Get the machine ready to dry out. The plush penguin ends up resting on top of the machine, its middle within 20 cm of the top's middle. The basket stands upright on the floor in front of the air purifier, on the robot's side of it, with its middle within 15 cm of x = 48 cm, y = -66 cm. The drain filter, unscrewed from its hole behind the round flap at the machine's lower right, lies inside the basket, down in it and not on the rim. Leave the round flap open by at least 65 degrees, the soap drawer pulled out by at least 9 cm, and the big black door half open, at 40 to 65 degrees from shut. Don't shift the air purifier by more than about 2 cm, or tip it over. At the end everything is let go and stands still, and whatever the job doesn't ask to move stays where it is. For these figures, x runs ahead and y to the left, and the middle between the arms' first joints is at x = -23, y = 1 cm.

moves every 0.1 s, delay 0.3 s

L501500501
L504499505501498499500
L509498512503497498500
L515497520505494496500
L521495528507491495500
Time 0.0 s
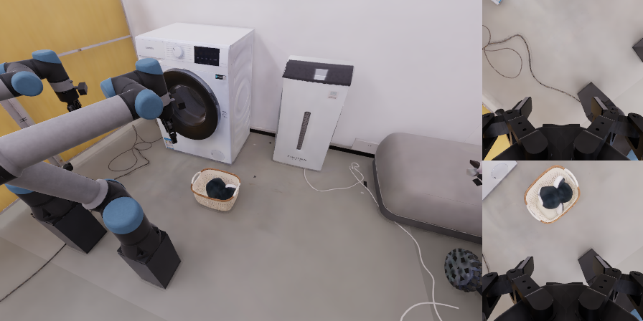C543 R426633424502600503549501413085 L307638465499600498545499411085

L528494537509489493500
L534492546511486491500
L539489554513484489500
L544487561515481487500
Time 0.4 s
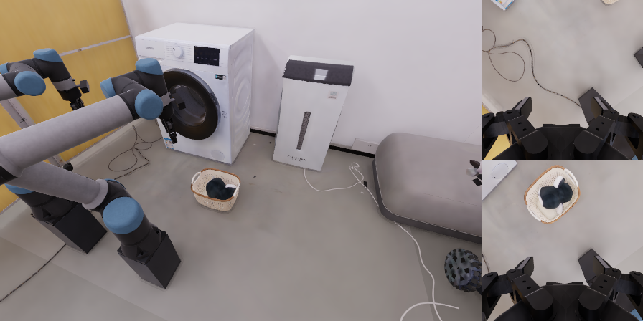C543 R426633424502600503549501413085 L310637468501600501547500412085

L548484567516479485500
L551481572517477483500
L554479577517475480500
L555476580518474478500
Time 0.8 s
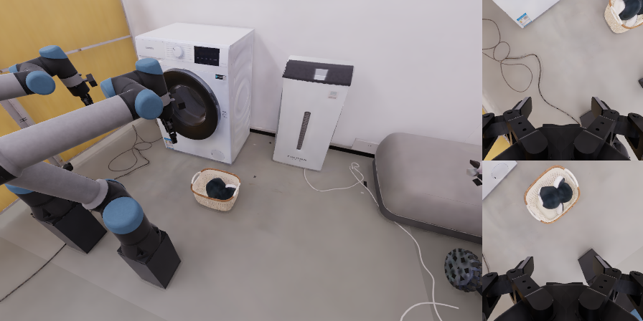C543 R426633424502600503549501413085 L320634481510599513559505420085

L556474583518473475500
L555471585518472472500
L554469585517472470500
L552467585517471467500
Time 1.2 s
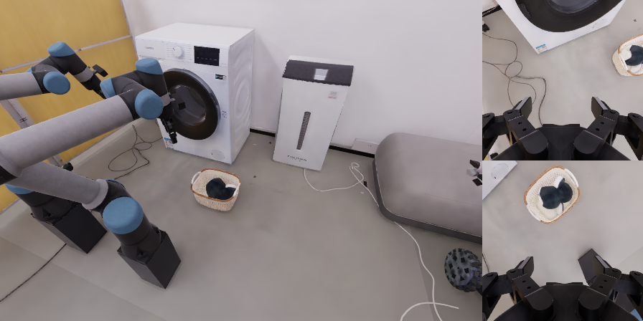C543 R426633424502600503549501413085 L334629499521593530575505434085

L549466583516472465500
L546465581516472463500
L541464577515473461500
L537465573515474459500
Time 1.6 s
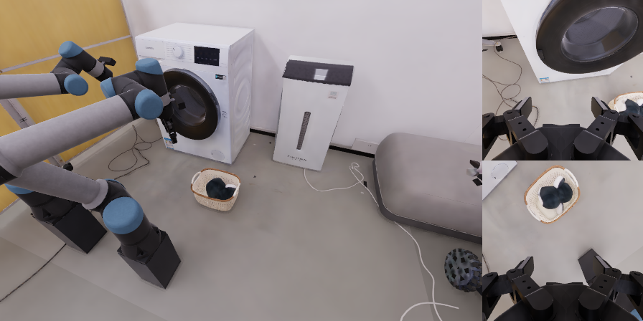C543 R426633424502600503549501413085 L347622520533580550588493453085

L532466568514475457500
L526467563514477456500
L521469557513479455500
L515472551512481455500
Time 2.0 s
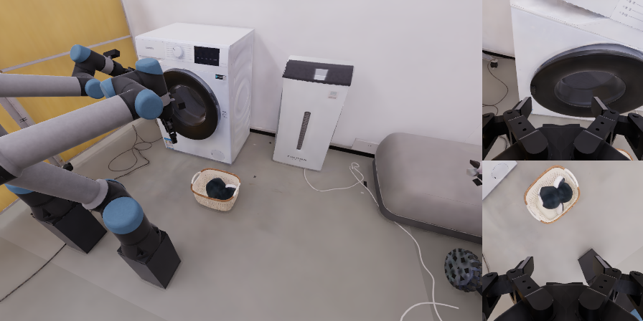C543 R426633424502600503549501413085 L357614537541563566591472470085

L510475544512484454500
L504478538511486454500
L500482532511488455500
L495486527511490456500
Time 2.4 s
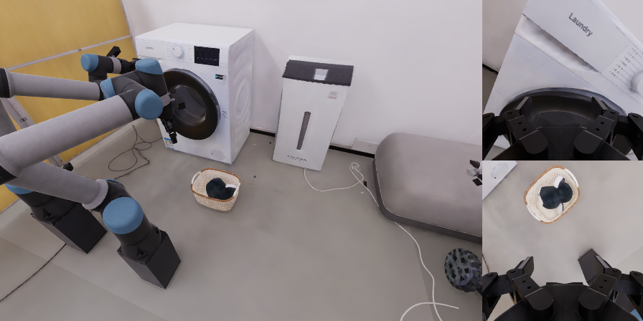C543 R426633424502600503549501413085 L364606552546538580580443481085

L492490521510492457500
L489493517510494459500
L486497512509495461500
L485500508509497463500
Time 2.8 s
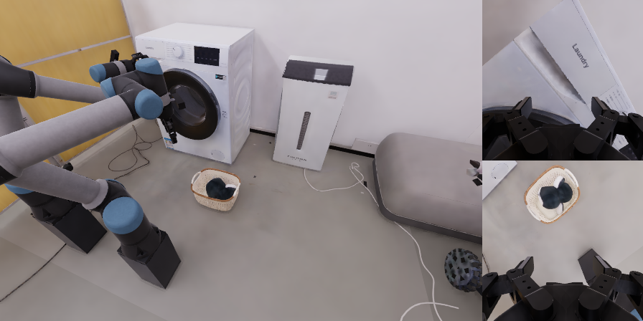C543 R426633424502600503549501413085 L366600561546512588555418482085

L483502505508498466500
L483504503507499469500
L484506501507500473500
L485506500506500477500
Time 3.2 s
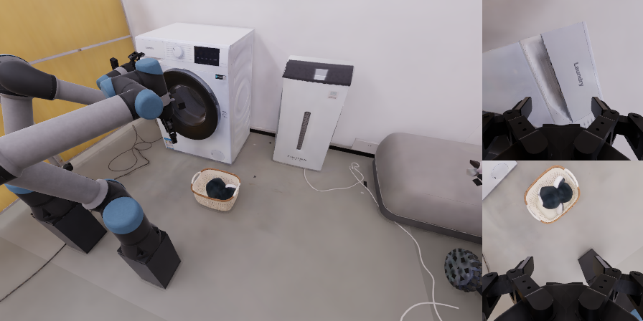C543 R426633424502600503549501413085 L363597565541487590522405476085

L487507499505500481500
L489506499504500485500
L491506499503500489500
L494505500502500493500
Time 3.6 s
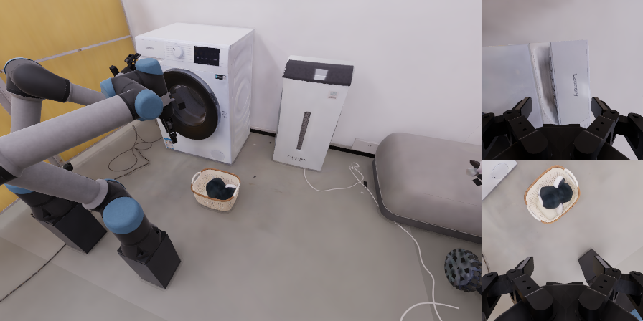C543 R426633424502600503549501413085 L359598565536472589499404471085

L496504501501500496500
L497503501
L498502501
L498502501
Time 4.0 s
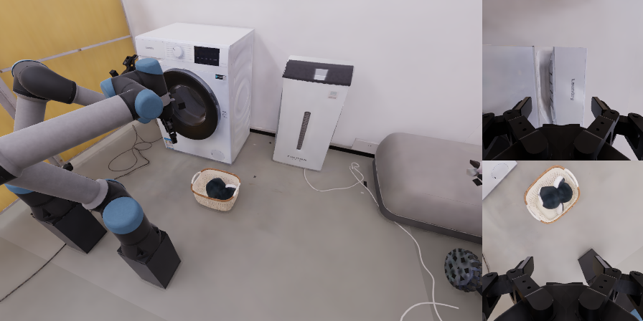C543 R426633424502600503549501413085 L357599564533466588489406468085

L499502501
L499502501
hold
hold
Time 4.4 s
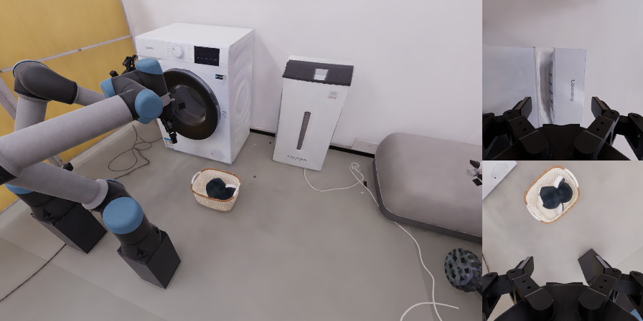C543 R426633424502600503549501413085 L357599564533465588488406467085

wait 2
L503496504
L505493508
L507489512
L508486515
L507488513
L508487514
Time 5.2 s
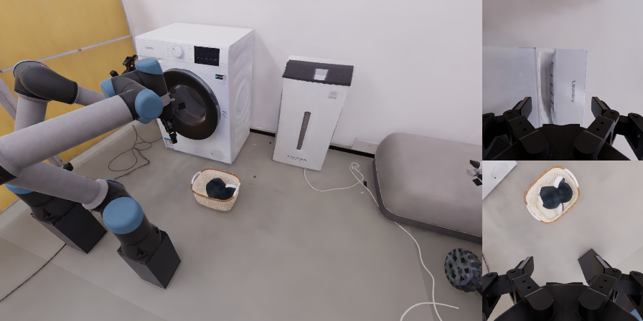C543 R426633424502600503549501413085 L357599565532466588488406468085

L508487515
L508485516
L509485517
L507487514
